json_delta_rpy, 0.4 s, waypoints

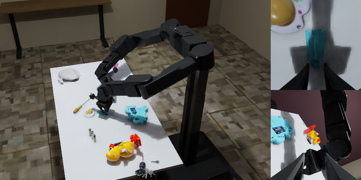R 473 -64 144, -14 99 3, 55 6 83, 37. L 539 29 23, 0 0 -100, -72 -70 0, 27. Camera 857 1492 1202, -27 -78 -56, -94 33 0

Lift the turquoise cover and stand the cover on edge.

{"right": {"position": {"x": -0.2, "y": 0.1, "z": 0.0}, "grip": 0.38}, "left": {"position": {"x": 2.2, "y": 1.7, "z": -7.0}, "rotation": {"roll": 0.0, "pitch": 0.0, "yaw": 0.3}, "grip": 0.28}}
